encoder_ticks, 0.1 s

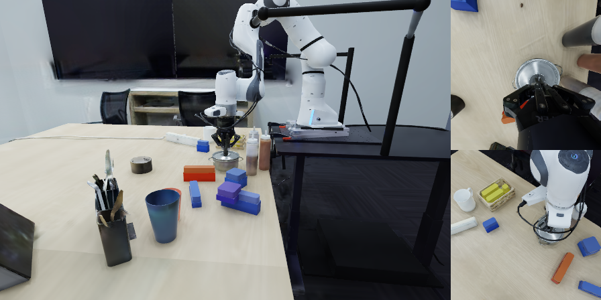R joints 9 38 21 -129 -42 161 -14, 408 301 74, 0 0 -100, -98 20 0, 4. Camera 282 1336 430, 12 -94 -31, -99 -12 0
2156,2486,2283,584,1571,3883,1894,4

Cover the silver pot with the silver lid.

2163,2499,2276,594,1566,3886,1892,0
